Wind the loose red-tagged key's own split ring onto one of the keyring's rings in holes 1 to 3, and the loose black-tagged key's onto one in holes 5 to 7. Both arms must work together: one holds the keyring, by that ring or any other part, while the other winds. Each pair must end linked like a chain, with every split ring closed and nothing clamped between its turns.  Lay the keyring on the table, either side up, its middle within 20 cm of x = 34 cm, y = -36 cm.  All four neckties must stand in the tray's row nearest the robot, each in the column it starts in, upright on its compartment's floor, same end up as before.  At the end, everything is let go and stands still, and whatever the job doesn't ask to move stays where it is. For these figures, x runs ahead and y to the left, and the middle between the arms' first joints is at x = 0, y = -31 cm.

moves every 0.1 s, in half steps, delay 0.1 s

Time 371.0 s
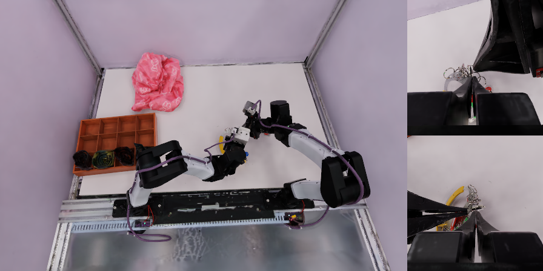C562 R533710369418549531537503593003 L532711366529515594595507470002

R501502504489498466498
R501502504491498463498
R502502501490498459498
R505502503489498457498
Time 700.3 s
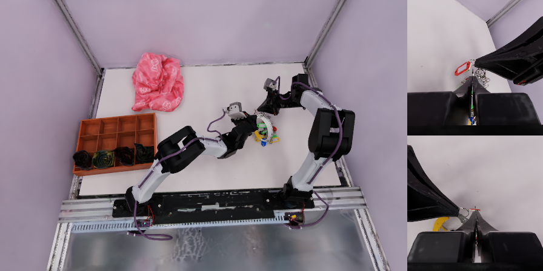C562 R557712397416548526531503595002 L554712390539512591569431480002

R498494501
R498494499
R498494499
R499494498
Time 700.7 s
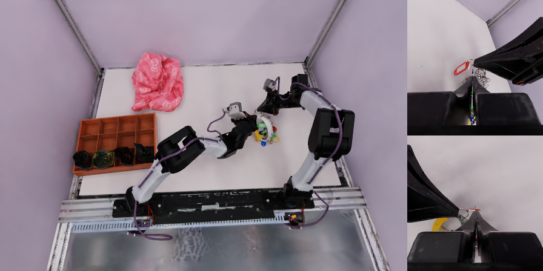C562 R557712397416548526531502595002 L554712390539512591569431480002

R500494500
hold
hold
hold
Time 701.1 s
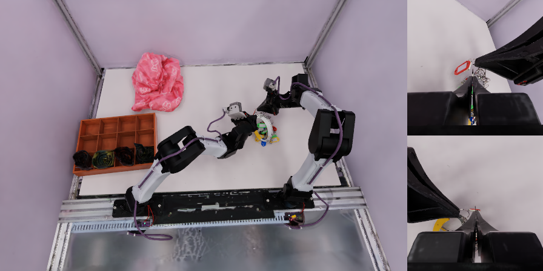C562 R556711396416547526531502595002 L554712390539512591569431480002

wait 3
R501502498
hold
R501502496
R501500496
R498500494
R498498494
R498500494
R498500494
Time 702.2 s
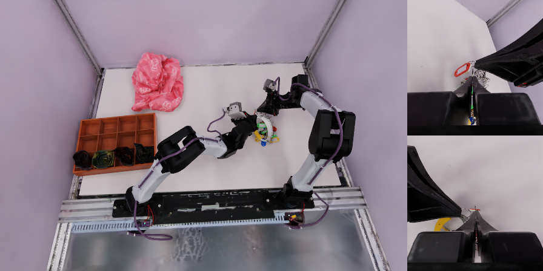C562 R556711396416548526531502595002 L554712390539512591569430480002

R499500496
R498500494
R497498497
hold
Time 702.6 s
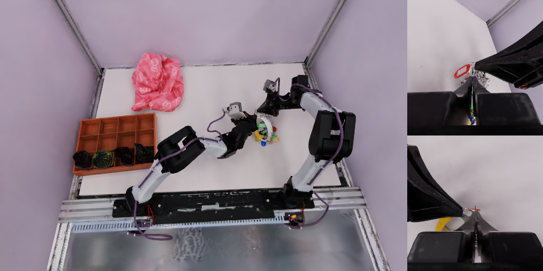C562 R556711395416548526531502595002 L554712390539512591569430480002

hold
hold
hold
hold
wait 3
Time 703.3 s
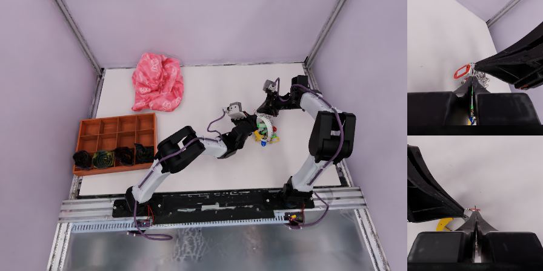C562 R556711395416548526531502595002 L554712390539512591569430480002

hold
R499498498
R498498499
R497498497
R497500497
R499500496
R498500494
R498502494
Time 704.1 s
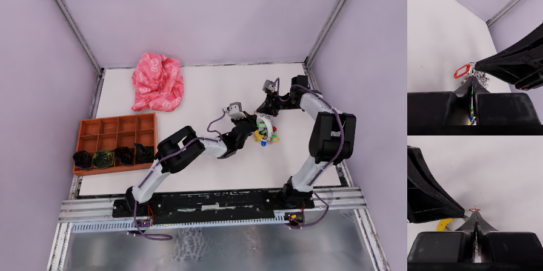C562 R556711395416548527531501595002 L554712390539512591569430480002

R498502492
R498502492
R498502492
R498502492
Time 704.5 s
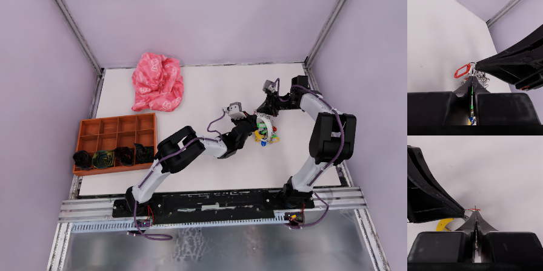C562 R556710395416548527531500595002 L554712390539512591569430480002

R498504492
R498502492
R498502492
R498502492
R498502492
R498502492
R498502494
R498502494
R498502494
R499502496
R499502496
R499502496
R499502496
R499502496
R499502496
R499502496
R499502496
R499502496
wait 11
R497500497
R499500496
R498500494
R498500494
R496500495
R496498495
R496498495
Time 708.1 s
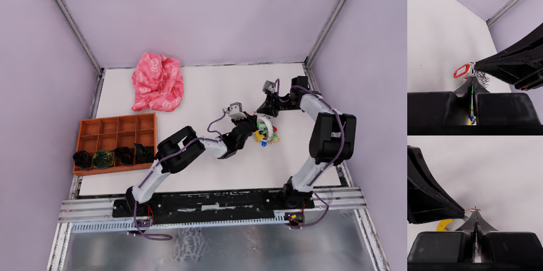C562 R556711394416548527531500595002 L554712390539513591569431480002

R496498495
R498498494
R498498494
R496498495
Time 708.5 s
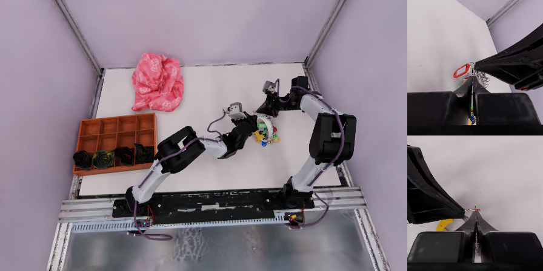C562 R556711394417548528531499595002 L554712390539513591569431480002

R496498495
R496498495
R496498495
R496498495
R496500495
R497500497
R497500497
R497500497
R497500497
R497500497
hold
R498500499
R498500501
R499500504
R500500506
R501500510
R502500514
R503500518
R505502522
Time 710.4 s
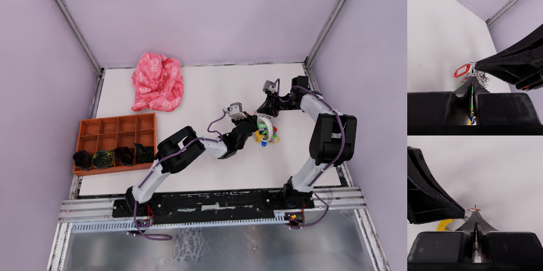C562 R556710394417548528531500595002 L554712390539512591569430480002

R505504524
R506504527
R507504531
R507502531 L500502500
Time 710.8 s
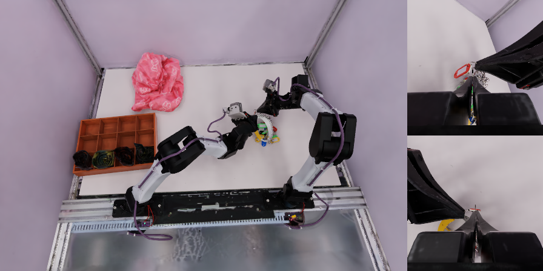C562 R556710394417549526531503595002 L554712390539512591569430480002

R509500531507498502499 L501500502
R512496532509500501499 L504496501
R514492531509500501499 L507490502
R518486532511500501499 L509484503
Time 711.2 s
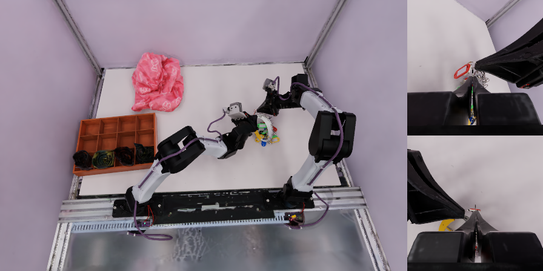C562 R556710394416549525531505595002 L554712390539512591569430480002

R521480533511500501499 L514478504
R523474535511498501499 L516472505
R526472536513498500499 L518470505
R525470534513498500499 L518468505
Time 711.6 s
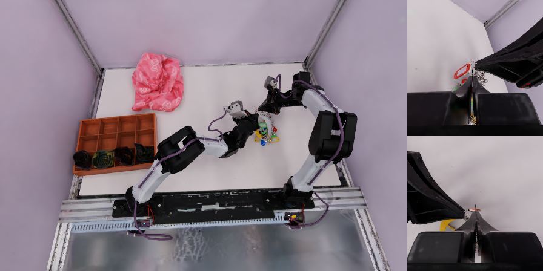C562 R557707395417549525532506595002 L556709391539511591568430479002

R527470534513498500499 L518468505
R528470531513498500499 L518466503
R534474536512500498499 L520462502
R539480547519500494499 L521458500
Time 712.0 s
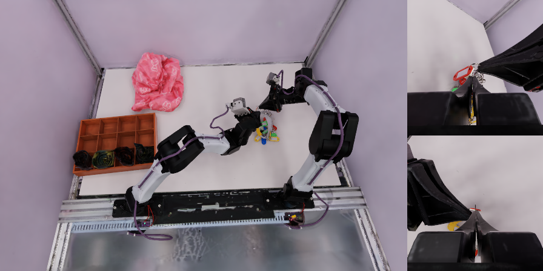C562 R556702393414547521530512595002 L557707393538513592569431481002

R545480557525500492499 L524458495
R544484556525500492499 L523462493
R542488554525500492499 L520466492
R539494553526502490499 L518470490
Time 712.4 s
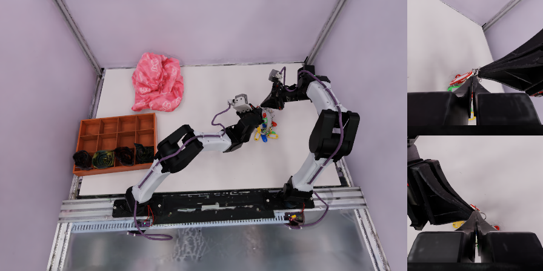C562 R558698394414546520529513595002 L558703394538513592570431481002

R539496553526502490499 L518474490
R537500553526502490499 L515476489
R537500553526502490499 L515476489
R537502552524502490499 L515476489
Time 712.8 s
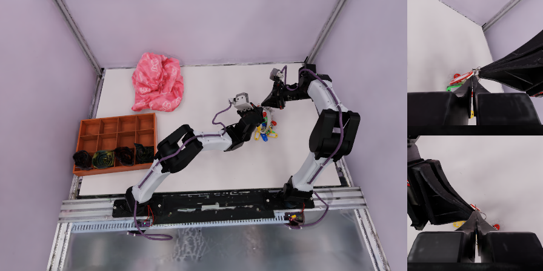C562 R558698394414546520529513595002 L559703394538513592570431481002

R537502552524502490499 L515478487
R537504552524502490499 L515476487
R532504551524502490499 L513480488
R526504542524502490499 L511484488
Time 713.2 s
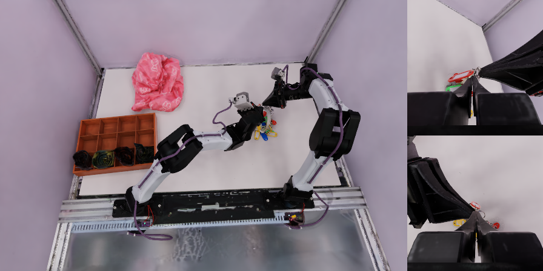C562 R560697395413545521529513595002 L559702395537514592571432482002

R522506539524502489499 L510482491
R513504529518500490499 L512482490
R505502522512500492499 L509486489
R500500513505500496499 L509492489
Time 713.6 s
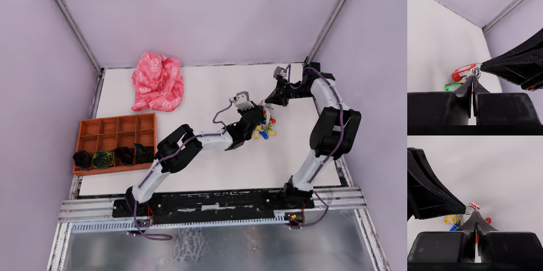C562 R563699399415547525530504595002 L559700395537513592570431482002

R498496507 L507496489
R496494501 L506502492
R496494499 L503506497
R497494497 L501508498
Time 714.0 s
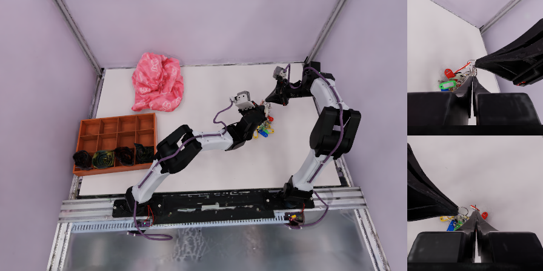C562 R564699401416548526531501595002 L560699394538512592569431481002

R497496497 L501508498
R497496497 L501508498
R497496497 L502506499
R497496497 L502508499
R497496497 L501508498
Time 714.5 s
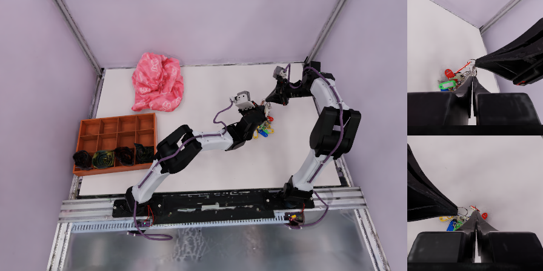C562 R564699401416548527531501595002 L560699394538512592569431481002

R497498497 L502508499
R497498497 L500508500
R497498497 L500508500
R497498497 L500508500
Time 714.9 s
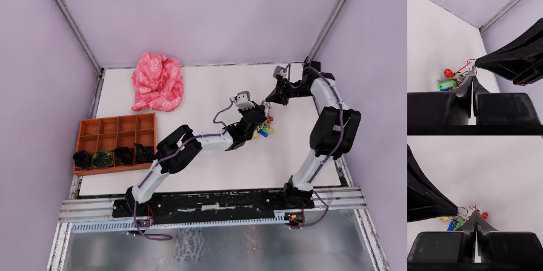C562 R563699401416548526531502595002 L560699394538512592569430480002

R497498497 L500508500
R497498497 L500508500
R497498497 L500508500
R497498497 L498508501
R497498497 L498508501
L500508500
L497504497
L496500493
L495494489
L493488483
L491478478
L489468472
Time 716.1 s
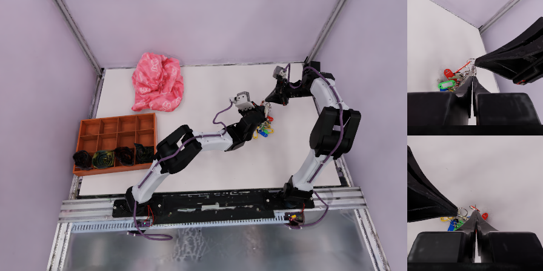C562 R563699400416548526531502595002 L560699393538512592569430480002

L487458471
L485452471
L477452467
L473454460
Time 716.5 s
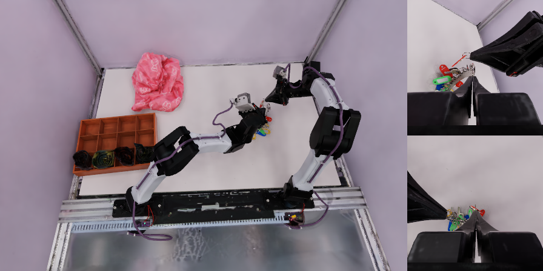C562 R563698400416547526531502595002 L559695388540512591569431479002

L467460454
L468462451
L466464452501494498499
L467464454501494498499
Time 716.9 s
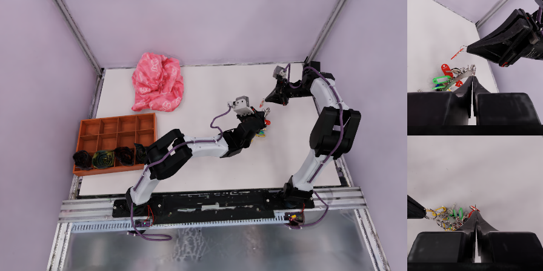C562 R563698400416547526531502595002 L556693380541513590570431478002

L466472458501492498499
L467476462501492496499
L469482466503492495499
L469486468502492493499
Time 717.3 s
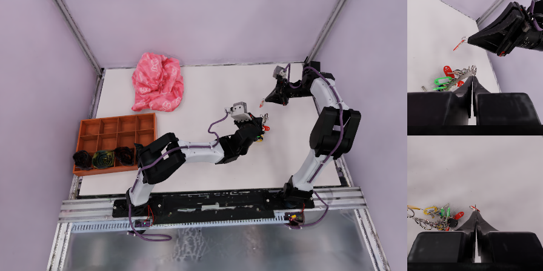C562 R563698400416547526531502595002 L552693373541514590571433478002

L469486468502492493499
L469486468502492493499
L474492477502492493499
L479498486502492493499
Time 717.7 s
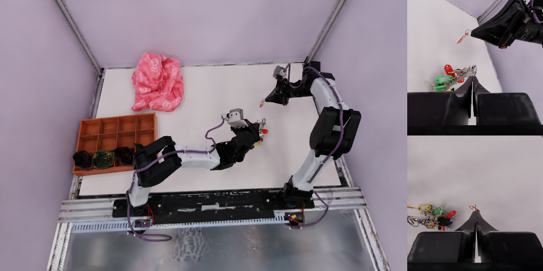C562 R563698400416547526531502595002 L549694367541514590570432478002

L484504495503492495499
L484510496503492495499
L487516498501494498499
L489522497501494498499
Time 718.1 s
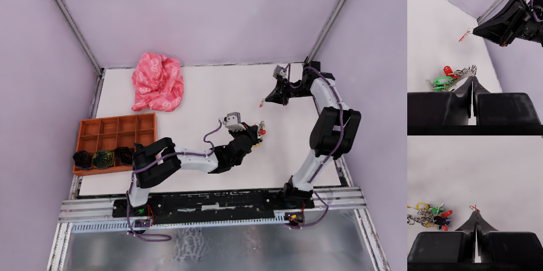C562 R563698400416547526531502595002 L548695366541512591569431478002

R500504500 L494524506
R501508502 L498528515
R501514504 L504530526499494502499
R501518504 L507534536499494504499
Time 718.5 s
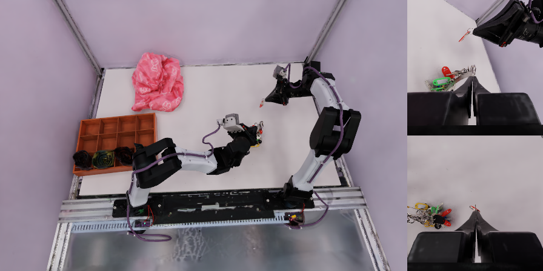C562 R563698400416547526531502595002 L548695366541510591567429478002

R502524508 L510536545497494505499
R502528512 L511534551498496507499
R503534516 L513534555498496507499
R503540518 L513534555498496507499
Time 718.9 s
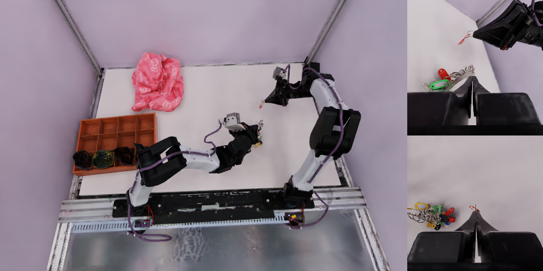C562 R563700400416547526531503595002 L549697370540510591567429479002

R501546518 L516536554498498507499
R502550520 L516540554498498507499
R503554522 L514544554499500509499
R502556520 L513548557497498509499
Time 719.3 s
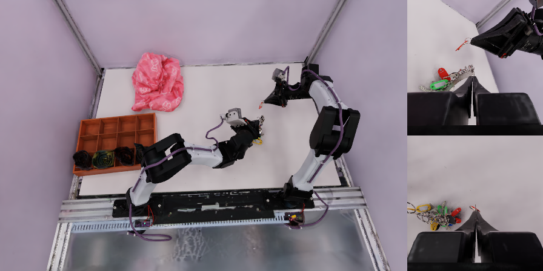C562 R563703401416547527531501595002 L552697376539508592565427479002

R500550515 L513556555495498512499
R497542509 L513560550496500514499
R494536506 L515564548496500514499
R493532504 L512570546496500514499
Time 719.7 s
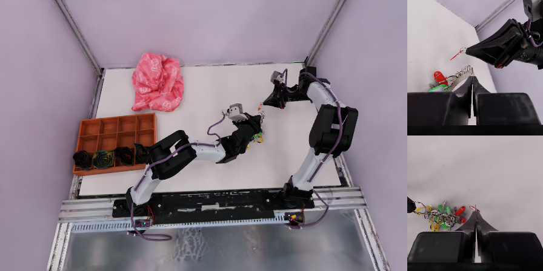C562 R562707401416547526531502595002 L554698382539507592564426478002

R493530504 L510576547495500516499
R495526504 L505582543493500519499
R498518507 L500582534492500521499
R498514507 L499586530492500523499
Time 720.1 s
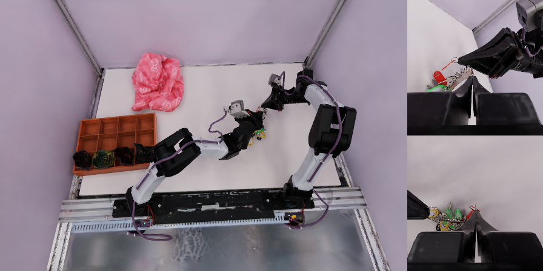C562 R561709400416547525531503595002 L557698387539504592561424477002

R497514503 L496590528491500524499
R494514500 L497594530491498524499
R495512497 L495596531489498526499
R494510495 L493600533489498526499
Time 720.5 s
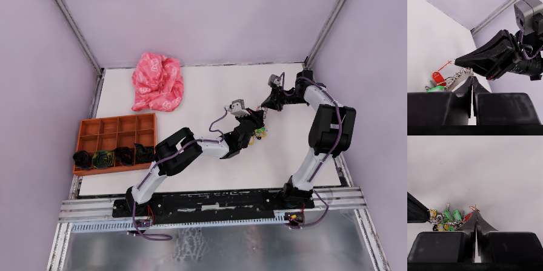C562 R561710402416547527531500595002 L558698388540503592560423476002

R494508494 L492604534489498526499
R495508491 L490604530490498528499
R494508487494500500499 L487602527488498529499
R493508483492500500499 L487602525488498531499
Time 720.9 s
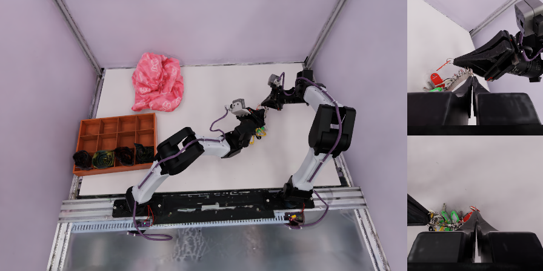C562 R562710403416547529531497595002 L559699389540501592559423476002

R493508483492498500499 L486602523487498531499
R493506485490498501499 L484602524487498531499
R491506486490498503499 L484602524487498531499
R491504486490498503499 L484600522487498531499
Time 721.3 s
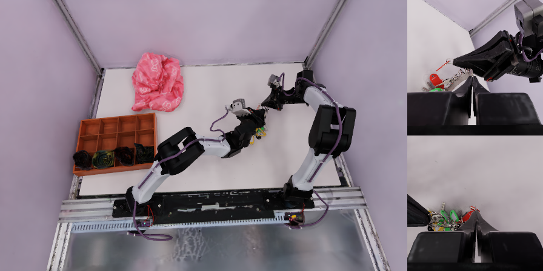C562 R562711403417548530532496595002 L559699389540501591558423475002

R489502485491498505499 L482600522487498531499
R490502486491498505499 L482600522487496531499
R490502486491498505499 L482600522487496531499
R490502486491498505499 L482600522487496531499
R490502486491498505499 L482600522487496531499
R490502486491498505499 L480600523487496531499
R490502486491498505499 L480600523487496531499
R500500500500500500499 L500500500500500500499
hold
L499504502
L499506502
L499504502
L499504502
L499504502
L499504502
L499504502
L499504502
L499504502
L499504502
L499500502499502504499
L498498501500502506499
L496492501499506511499
L496486501498508513499
L496480499498512520499
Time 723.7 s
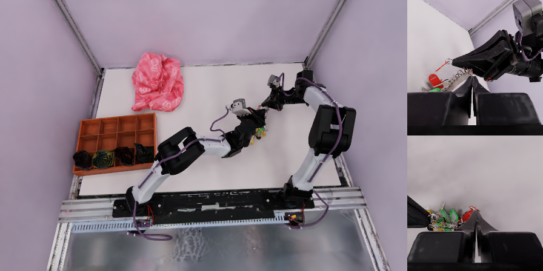C562 R562711403418549529532497595002 L560699389542501591559423474002

L494472500499514523499
L490462501499516525499
R504498507 L488450502499514525499
R508498512506502498499 L487440498502516529499
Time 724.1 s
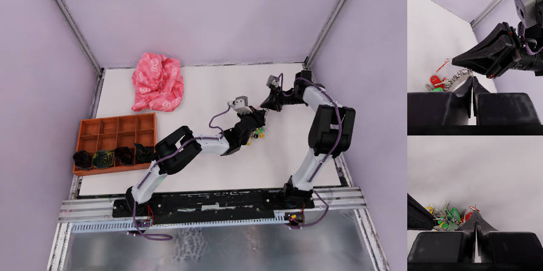C562 R561711401417549527531501595002 L560700389548509587565430472002

R510498514508502498499 L488430493504520532499
R512496517510502497499 L489422485507524536499
R512498519511502496499 L489418478510526539499
R512498519511502496499 L491414471510528541499
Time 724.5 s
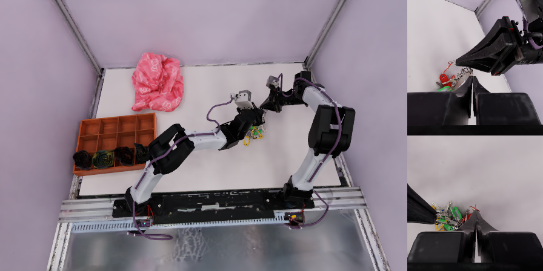C562 R560711400416548526531503595002 L558699388553521582575443466002

R512498519511502496499 L494410466513530542499
R512496517510502497499 L493410464513532542499
R509498514510500497499 L491410465513532542499
R507498510505500496499 L488416460513532542499
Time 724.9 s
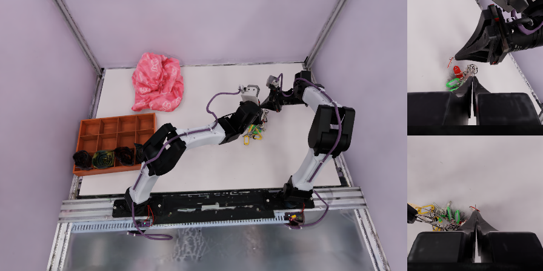C562 R560711401416548527531500595002 L558695385559533574580461454002

R506500506 L484420455513532542499
R506500505 L480424448515530541499
R506500505 L477426444517530541499
R506500505 L477426440517532541499
